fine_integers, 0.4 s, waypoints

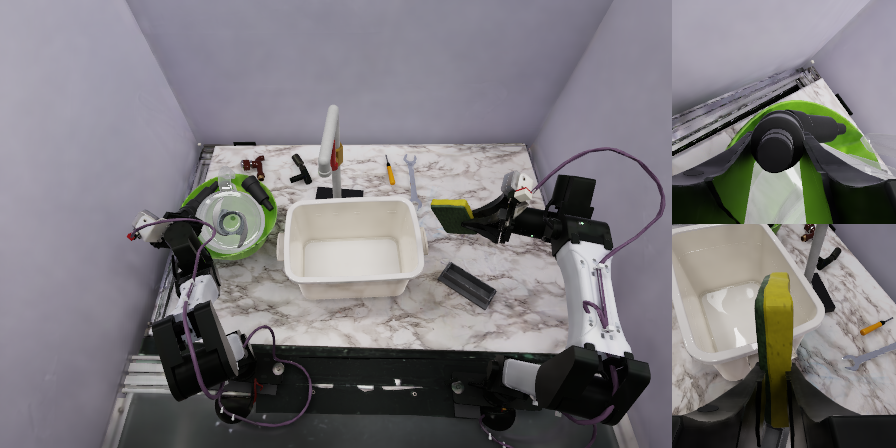R 292 -192 300, 31 93 -18, 95 -29 11, 13. L 312 507 182, 70 70 -11, 62 -53 57, 36. Camera -162 30 974, 53 8 -85, 10 -99 -3
29247,-19185,29994,-15493,-12543,-13980,1303,31196,50737,18250,-17269,-14512,-20161,3631

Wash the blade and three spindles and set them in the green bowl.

29251,-19199,30006,-15514,-12550,-13985,0,31179,50697,17923,-17463,-14538,-20010,0
